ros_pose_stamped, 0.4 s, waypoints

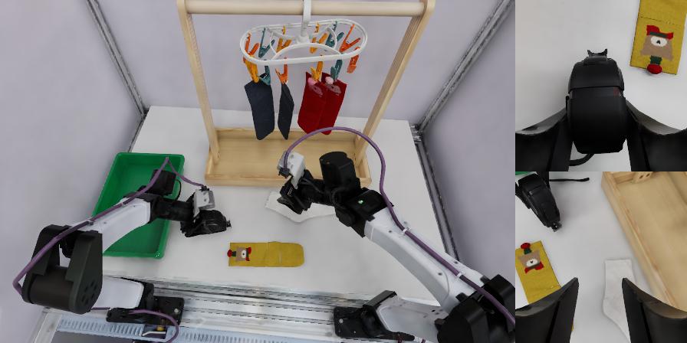R 280 -55 218, 40 78 -48, 91 -38 13, 44. L 244 165 72, 15 -78 -61, -97 -23 6, 44. Camera -107 -13 889, 56 4 -83, 6 -100 -1
right_pose: {position: {x: 0.2798, y: -0.0551, z: 0.2175}, orientation: {x: -0.697, y: -0.505, z: -0.453, w: 0.232}}
right_gripper: {position: 0.0440}
left_pose: {position: {x: 0.2436, y: 0.1647, z: 0.0716}, orientation: {x: 0.714, y: -0.544, z: 0.329, w: 0.294}}
left_gripper: {position: 0.0441}

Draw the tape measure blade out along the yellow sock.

right_pose: {position: {x: 0.2631, y: -0.0275, z: 0.1674}, orientation: {x: -0.642, y: -0.587, z: -0.393, w: 0.298}}
right_gripper: {position: 0.0444}
left_pose: {position: {x: 0.2430, y: 0.1570, z: 0.0972}, orientation: {x: 0.660, y: -0.575, z: 0.356, w: 0.327}}
left_gripper: {position: 0.0000}
